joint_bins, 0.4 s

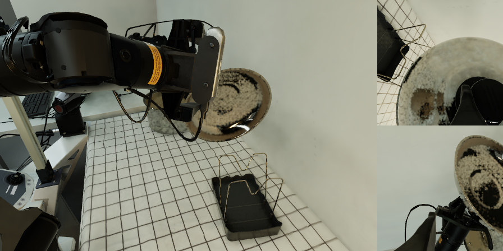R joints -19 69 -72 62 60 16, 345 -244 399, 78 52 -34, -23 -27 -93, 100. L joints -35 116 -108 -47 27 -48, 448 -119 297, 50 -78 -37, 35 -20 91, 36. Camera 200 -592 534, 28 79 -54, 94 -33 0

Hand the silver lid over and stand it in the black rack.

128 128 128 128 128 128 255 127 128 129 128 127 128 0
